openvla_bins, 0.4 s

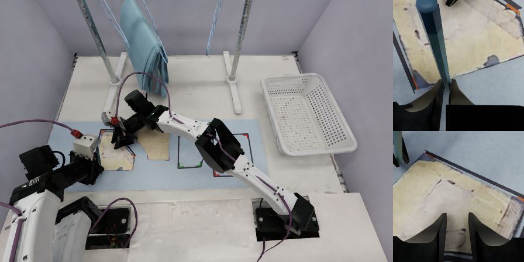R -312 48 714, -83 56 -2, -53 -77 35, 24. L -338 129 656, 20 -21 96, 96 25 -14, 7. Camera 692, 3 -44 -90

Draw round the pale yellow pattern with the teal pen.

128 128 128 128 128 128 68 134 114 119 138 128 142 0
